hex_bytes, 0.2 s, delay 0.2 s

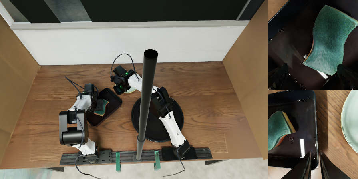R -101 898 557, -36 93 10, 70 19 69, 14. L -252 927 449, -2 97 22, 100 1 7, 74. Camera 998, 1 84 54, 100 -1 0

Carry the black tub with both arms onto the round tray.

800800800800800800D957B269D79F7CD73359D2FF
